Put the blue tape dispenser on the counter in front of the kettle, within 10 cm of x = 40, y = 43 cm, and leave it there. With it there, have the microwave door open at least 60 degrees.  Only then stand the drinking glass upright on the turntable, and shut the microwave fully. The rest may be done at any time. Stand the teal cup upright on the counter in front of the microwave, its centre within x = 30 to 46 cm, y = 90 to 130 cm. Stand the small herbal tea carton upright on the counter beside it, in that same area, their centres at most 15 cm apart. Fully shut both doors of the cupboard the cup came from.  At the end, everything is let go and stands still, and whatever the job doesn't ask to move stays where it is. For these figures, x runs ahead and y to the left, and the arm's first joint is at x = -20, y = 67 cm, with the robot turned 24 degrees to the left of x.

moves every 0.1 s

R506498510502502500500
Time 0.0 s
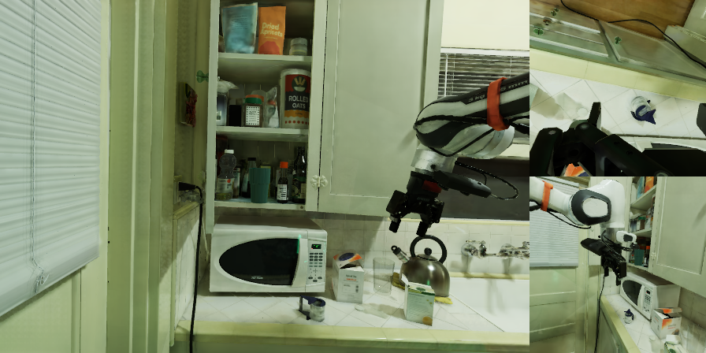C502 R599546416478597513405483472089e633484288

R511497520504503499500
R523493540509507498500
R534490557513510497500
R545487572517513495500
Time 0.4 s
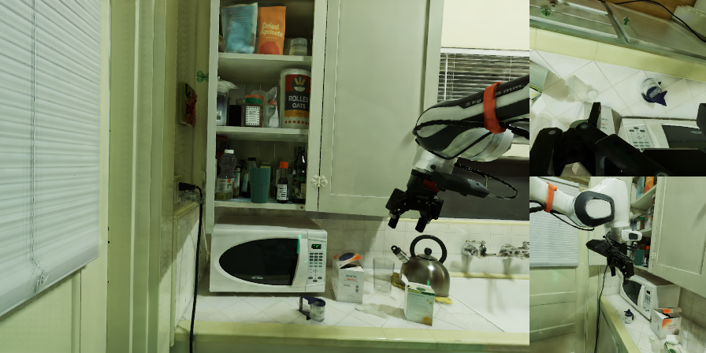C502 R604544426480595524404485476089e632482291

R550485581519515495500
R552485587519516494500
R551486589519516494500
R547488588518515494500
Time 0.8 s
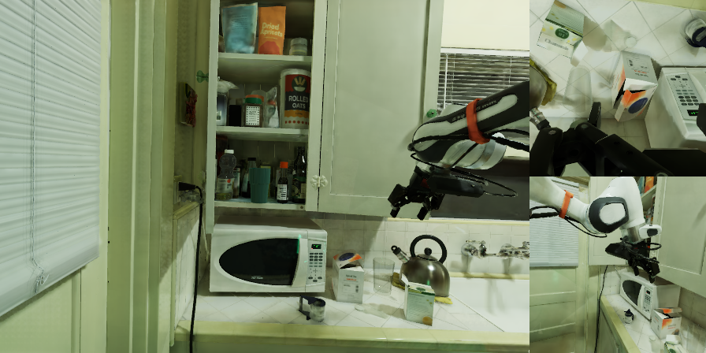C502 R616540446487589543401492486089e629479298

R543490585518514494500
R536493577515512494500
R530495569512510495500
R523496558507507496500
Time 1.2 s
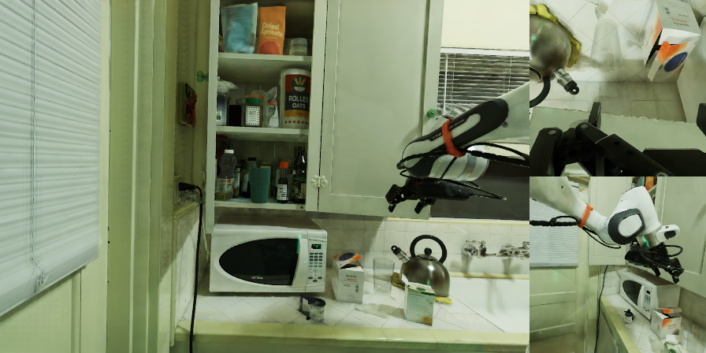C502 R626538470497581559400498497089e624475314

R519496549504505497500
R516495543503503498500
R514494539502502499500
R511494539
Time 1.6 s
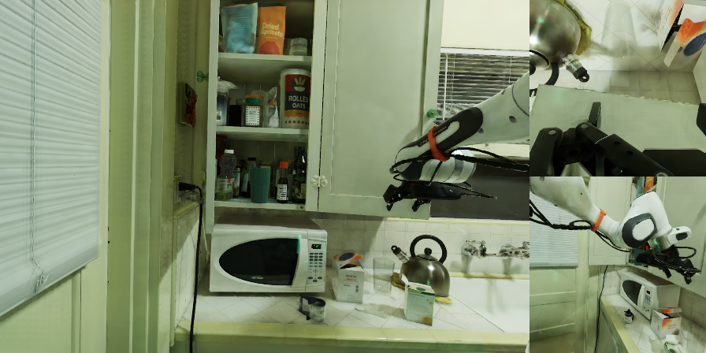C502 R630538481501579561400500501089e622475325

R509495541
R507496543
R507496544
R506497542
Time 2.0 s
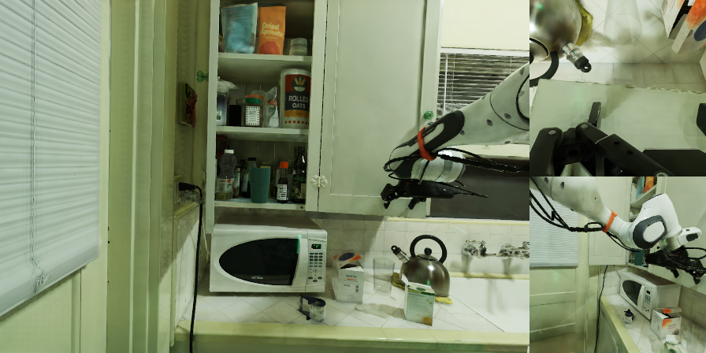C502 R632538490501579562400500502089e620475334

R505497539
R504497533
R503497527
R502496521
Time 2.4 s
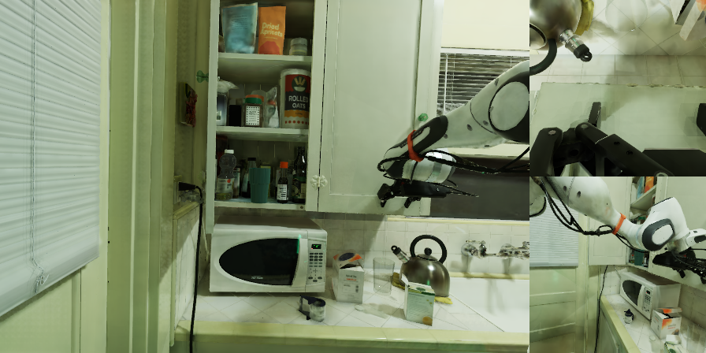C502 R633538499501578562400500502089e618477342

R501496517
R501496514
R501497512
R501497509
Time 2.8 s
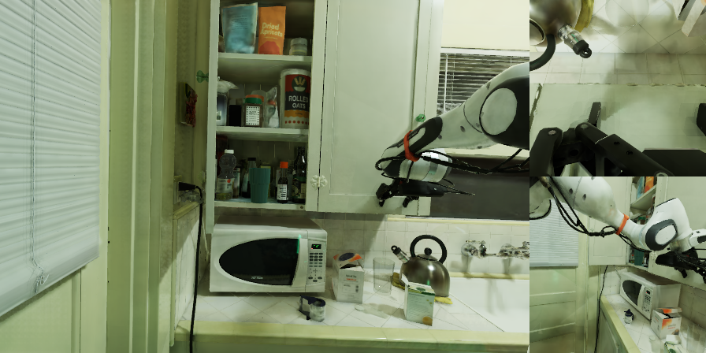C502 R633538501501579562400500501089e618478345

R501497509
R501496509
R501496509
R501496509
R501497509
R501497509
R501496509
R501497498
R500498486
R500498470
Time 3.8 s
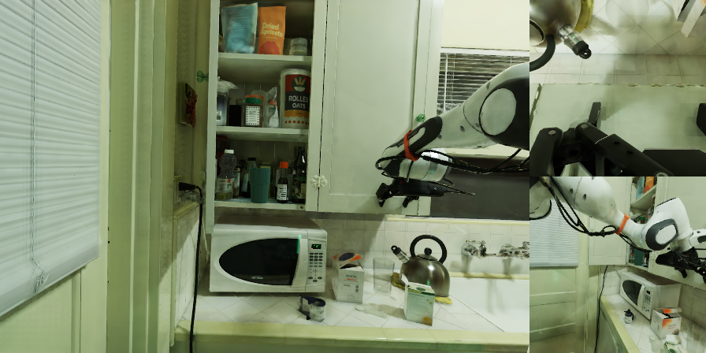C502 R633539501501579561400500501089e618478344

R500499453
R496500448499497499500
R492500447499495499500
R484504454496490497500
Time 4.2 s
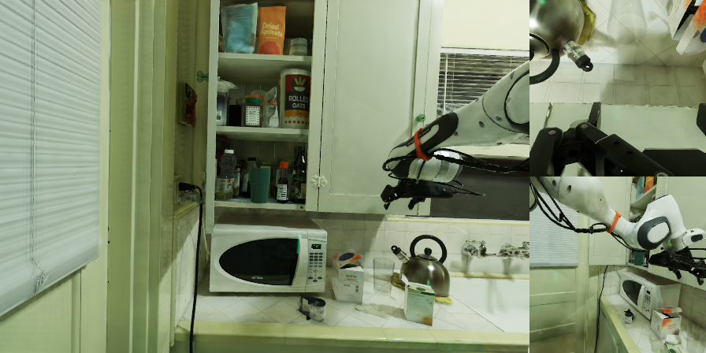C502 R633539492501580560400502499089e620476337

R477509460494486495500
R467517467491481493500
R459523472490478491500
R445532475488473489500
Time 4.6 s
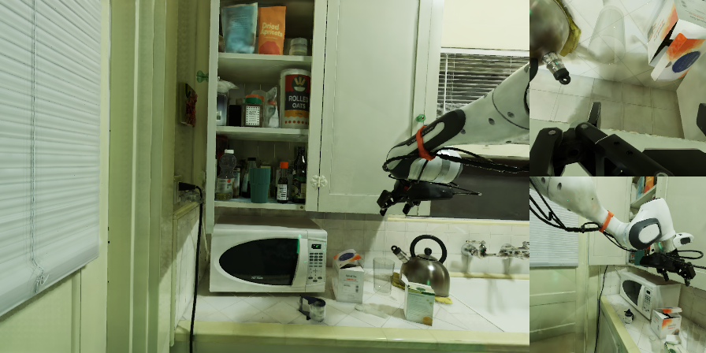C502 R623545483496584553402507481089e621475331

R434539476486470488500
R426545478485467487500
R424548481486466486500
R425551484486464485500
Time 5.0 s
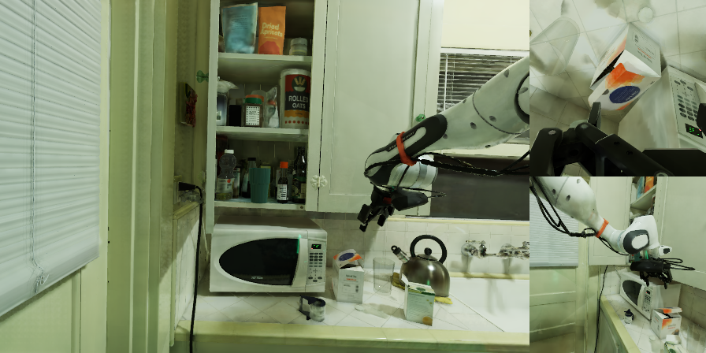C502 R603556477491591541412512454089e618475334

R426552485486464485500
R429551486486462485500
R432549487487461486500
R439549488487461487500
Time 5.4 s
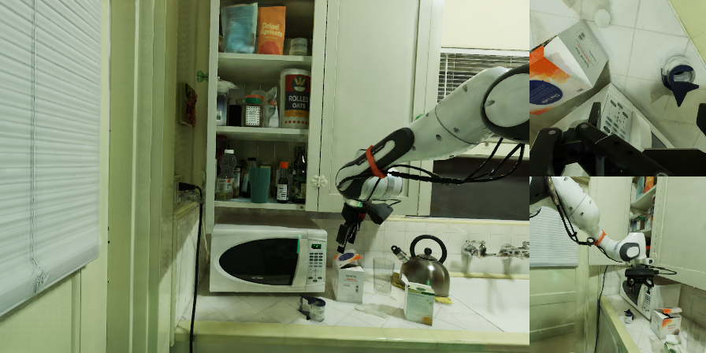C502 R576575469492597523442514420089e610478343

R444549489487461488500
R453549492487464490500
R459549495487467491500
R470545499489473493500
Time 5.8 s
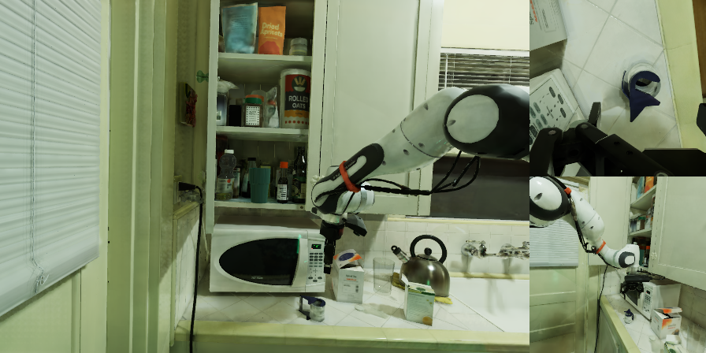C502 R562590464497600509474508404089e602482353

R477542502490478495500
R486532504492485497500
R491523505494489498500
R495511505496494500500
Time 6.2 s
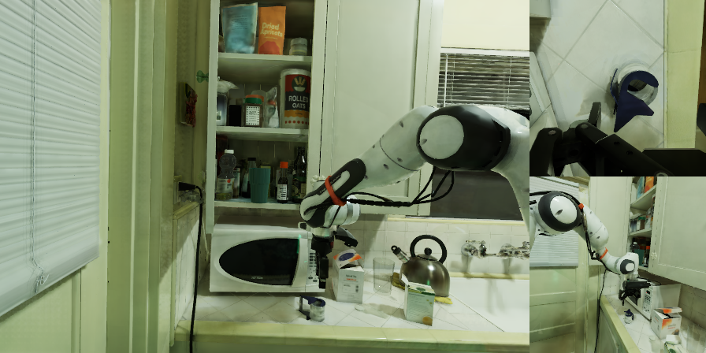C502 R558602465501600502490502401089e597487361

R496502503497496501500
R497496502498498501500
R498494501
R498494500
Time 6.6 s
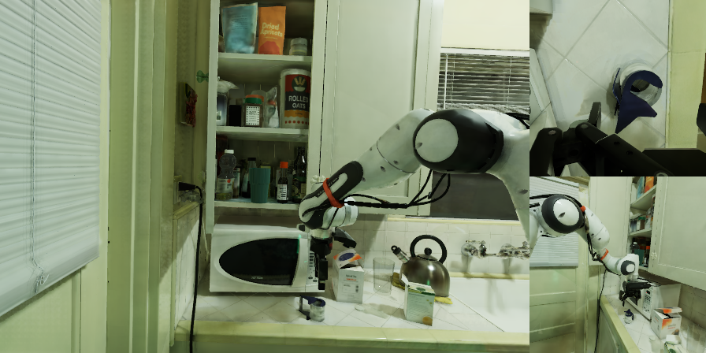C502 R557603465501600502492502400089e596488362

R498495499
R498496500
R499497500
hold
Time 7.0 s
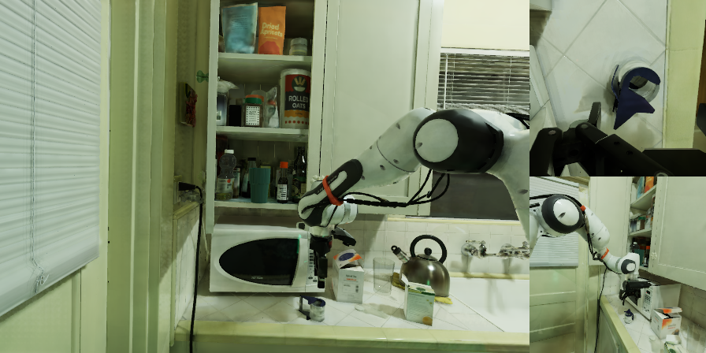C502 R557602465500600500492500400089e596488362

hold
hold
hold
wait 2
R500513501
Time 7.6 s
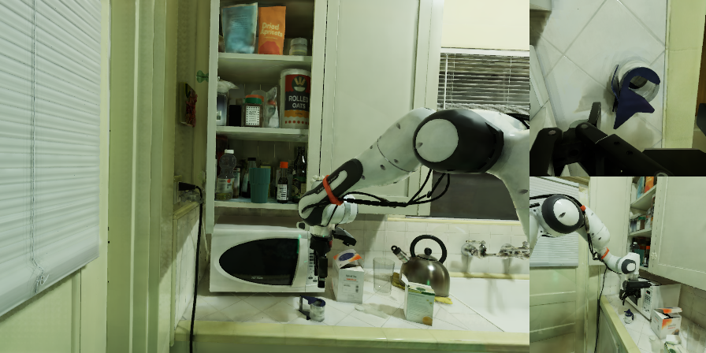C502 R557602465500600500492500400089e596488363

R499525503500499500500
R499542504500498500500
R498555507
R498558507
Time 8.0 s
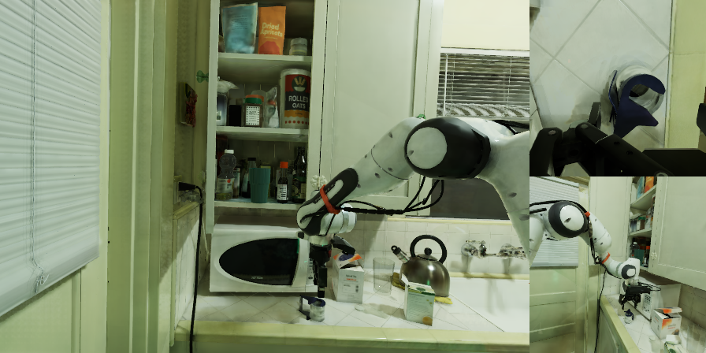C502 R557612465501600498494498400089e594492367

R498556506
R499544505503499501500
R499532505503499501500
R499517504503499501500
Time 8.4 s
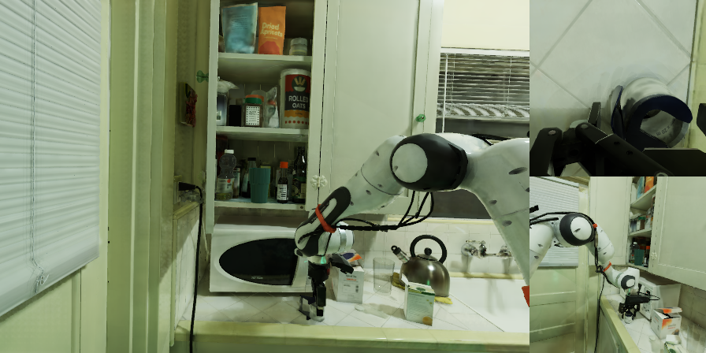C502 R557626465501600497494497400089e592497372

R499506504503499501500
R498500504503500501460
R498498504503500501460
R498499504503500501460
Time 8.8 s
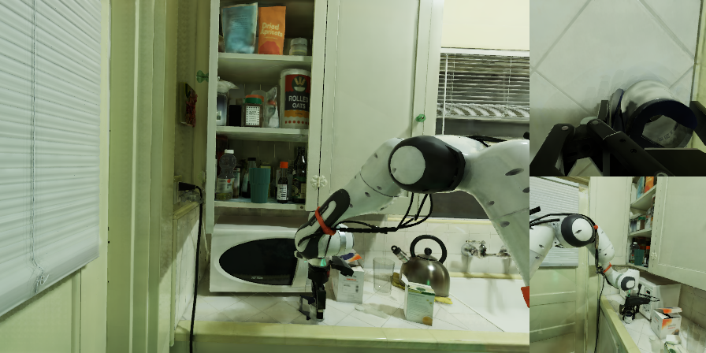C502 R557627466501600497495497400071e591498373

R498499504503500501460
R499499502502500501460
R500500500502500501460
R501491499501500500460
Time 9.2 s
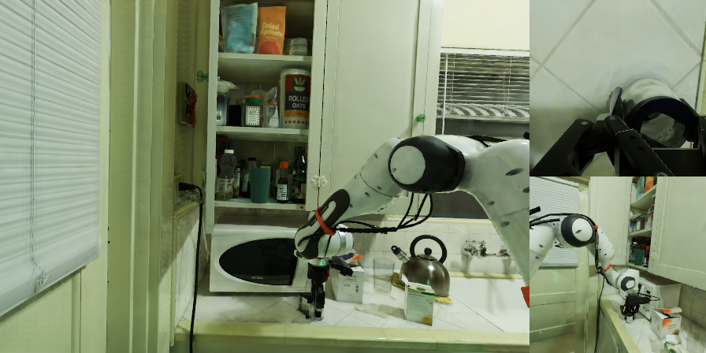C502 R556627467500600500495500400053e591498373

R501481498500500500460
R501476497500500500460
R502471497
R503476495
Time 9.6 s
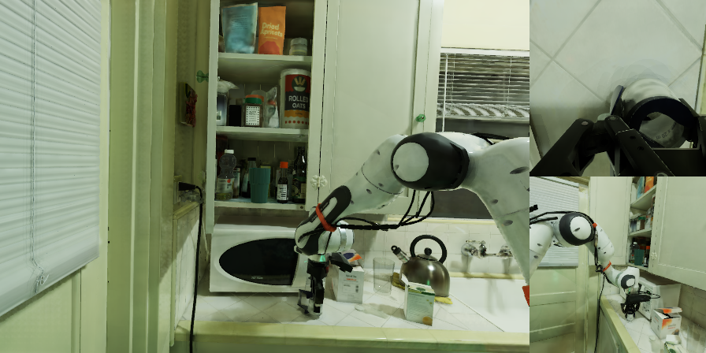C502 R555623468499600502495502400052e592496372

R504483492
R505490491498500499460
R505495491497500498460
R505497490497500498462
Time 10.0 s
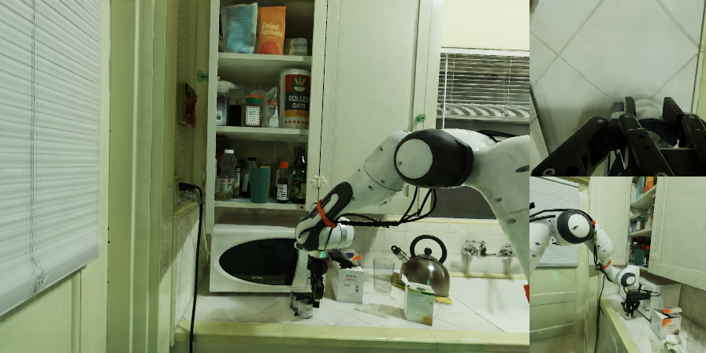C502 R555620468499600502495502400029e593495371

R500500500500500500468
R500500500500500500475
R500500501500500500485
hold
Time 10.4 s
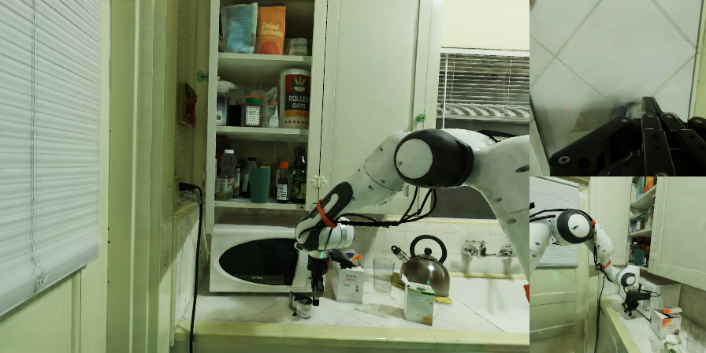C502 R555620468499600501495501400000e593495371

hold
hold
R500489501500500500540
R500479501500500500540
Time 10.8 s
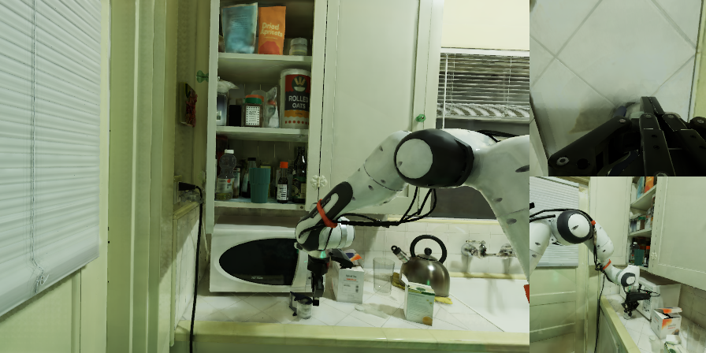C502 R555620468499600502495501400008e593495370

R499469500500501500540
R499462500500501500540
R496462499502505502540
R493465498503509503540
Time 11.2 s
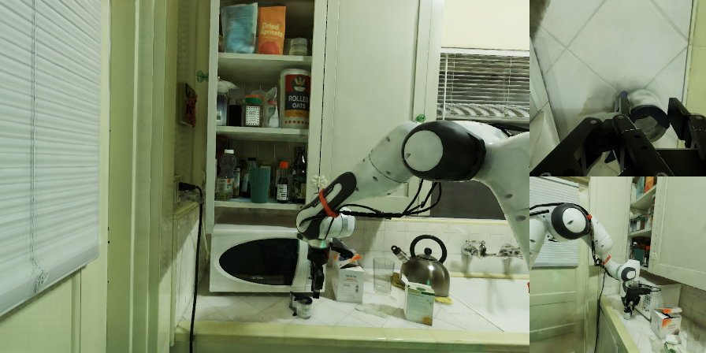C502 R554612469497600503494503400042e594492368

R486467496503517506540
R480467492502523508537
R478473492501525509528
R478478494500525509518
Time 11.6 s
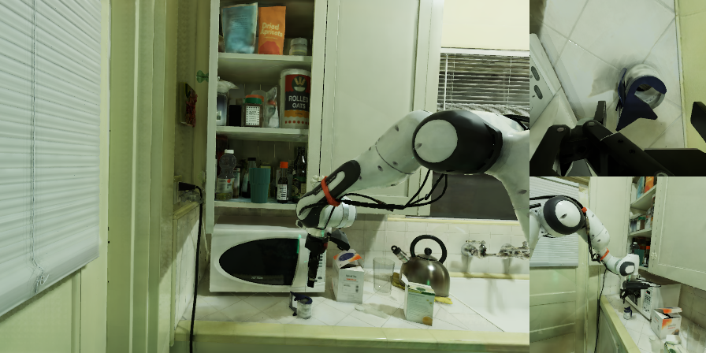C502 R550602469491599506477504403081e596489363

R482489496500523508509
R486498499499521507500
R490507501500517505500
R493512502500514503500
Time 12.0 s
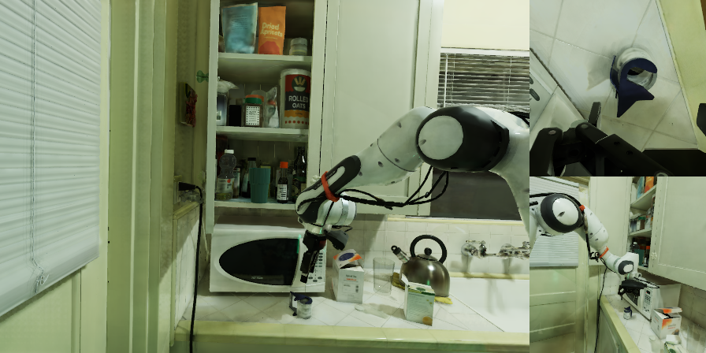C502 R546599468485599507457500410089e597487361

R494511502501510502500
R495509503501507501500
R495507504501504500500
R495505504501503500500
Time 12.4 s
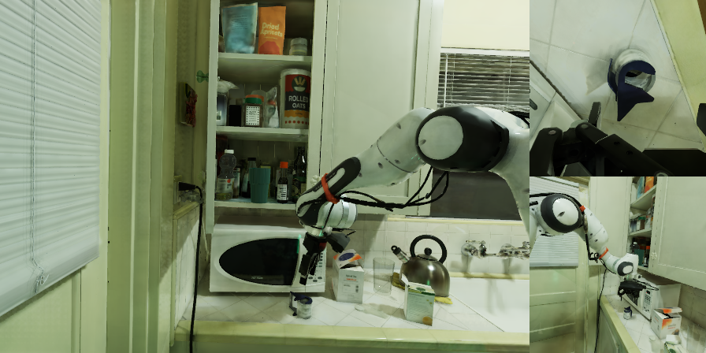C502 R546601467485599507453499412089e596487361

R495505505502503500500
R495505505502503500500
R496505504
R498504503
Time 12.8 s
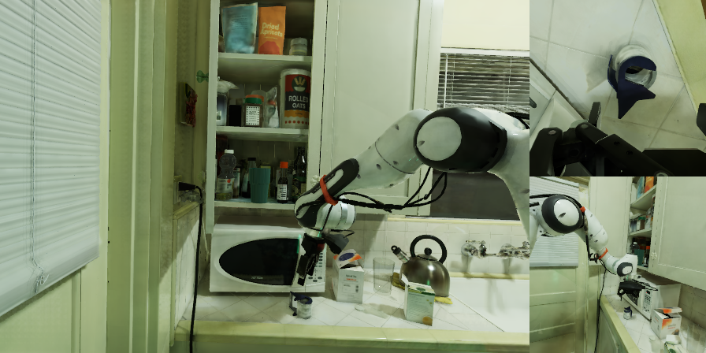C502 R544601468485598509451500413089e596488362

R500502502
R501500502
R501498501
R501498501
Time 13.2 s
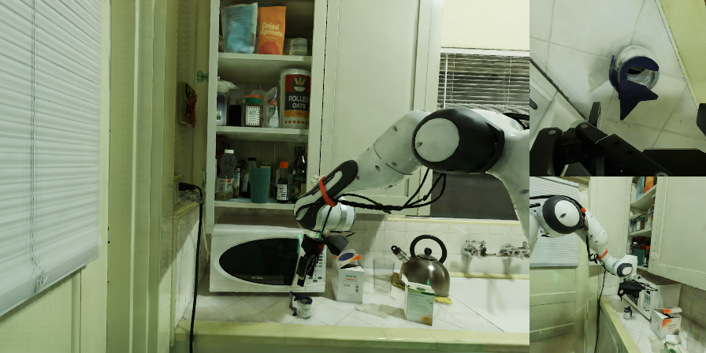C502 R545602468485598509451501413089e595488362

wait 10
R501512500499499500500
R501524502499498500500
R501542504
R501557506500497500500
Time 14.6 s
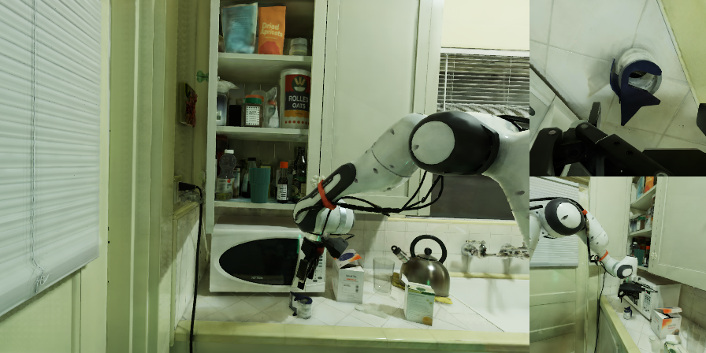C502 R545607468486599509451500413089e594490364

R501562506500497501500
R500561504
R500549503
R499536503
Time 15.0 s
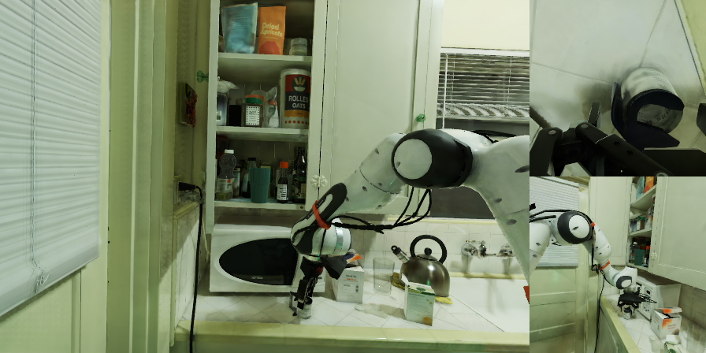C502 R545623469486599508452500412089e591496370

R499521503
R498510503
R498504503
R498502503
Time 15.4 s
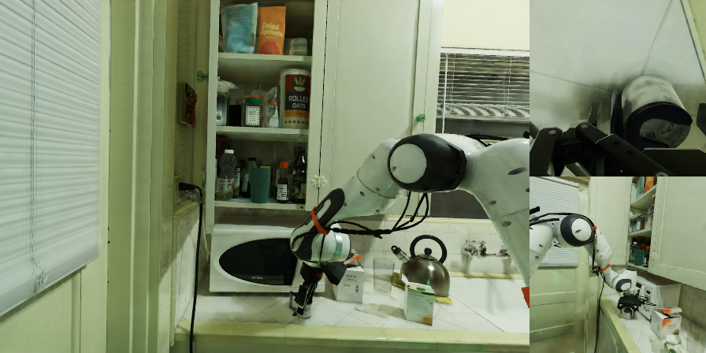C502 R545626469486599508452501412089e590497372

R499503503
R499503503
R500503503
R500503502
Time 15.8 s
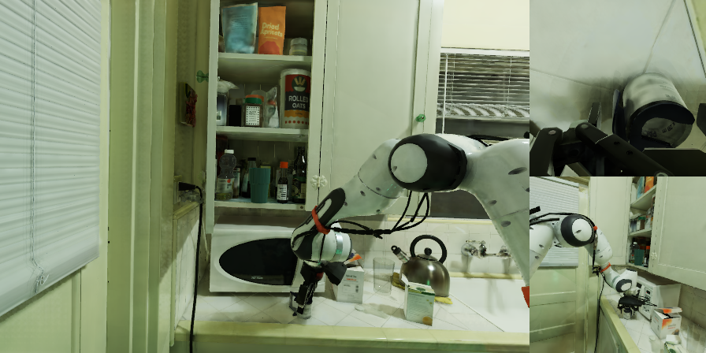C502 R545626469485599508453500412089e591497372

R499503501
R498502501
R498501501
hold
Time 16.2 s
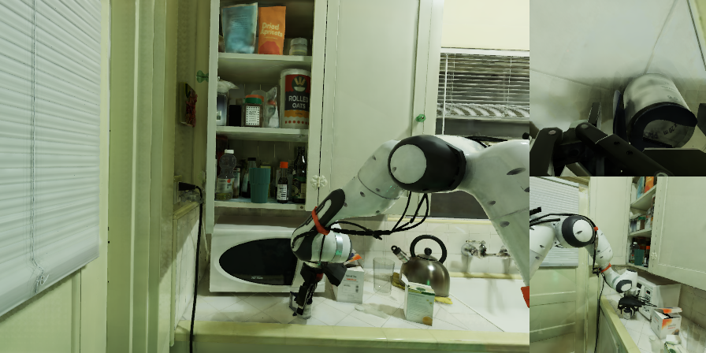C502 R545627470484598508453500412089e591498373

hold
hold
hold
hold
R501500499500500500460
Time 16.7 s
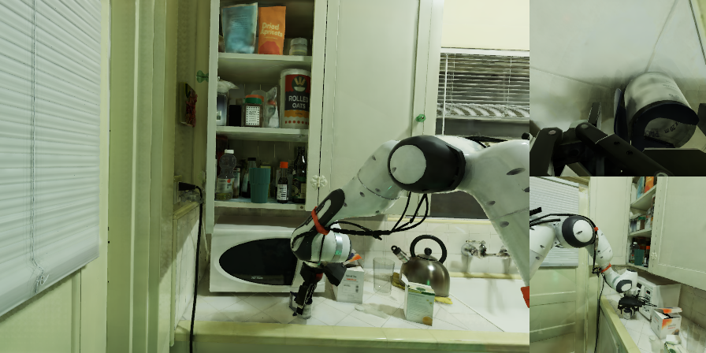C502 R545627470484598508453500412088e591498373

R501500499500500500460
R501501499500500500460
R501501499500500499460
R501501499500500499460
